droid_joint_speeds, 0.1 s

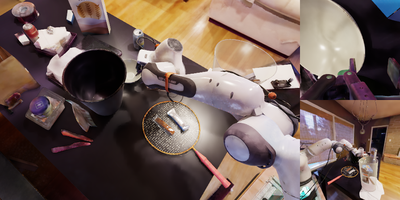R joints -19 59 16 -67 9 145 -106, 845 -86 97, 39 24 -89, -92 10 -37, 45. Camera 373 244 959, 35 -30 -89, -65 -76 0

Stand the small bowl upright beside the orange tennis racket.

[0.06, 0.19, -0.03, 0.23, 0.00, -0.03, 0.01, 0.50]
